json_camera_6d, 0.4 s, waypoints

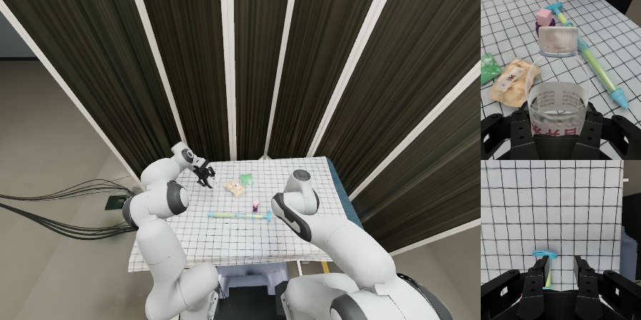R 242 269 975, -1 64 77, -2 77 -64, 31. L -178 149 1166, 59 72 38, -47 68 -56, 49. Camera 1141, 0 -64 -77
{"right": {"position": [0.242, 0.269, 0.975], "rotation": [1.000, 0.026, -0.008, -0.025, 0.768, -0.640], "gripper": 0.031}, "left": {"position": [-0.178, 0.149, 1.166], "rotation": [0.655, -0.151, -0.740, -0.473, 0.682, -0.558], "gripper": 0.049}}

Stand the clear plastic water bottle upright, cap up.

{"right": {"position": [0.242, 0.269, 0.975], "rotation": [1.000, 0.027, -0.007, -0.025, 0.768, -0.640], "gripper": 0.031}, "left": {"position": [-0.173, 0.165, 1.139], "rotation": [0.494, -0.387, -0.779, -0.370, 0.717, -0.591], "gripper": 0.009}}
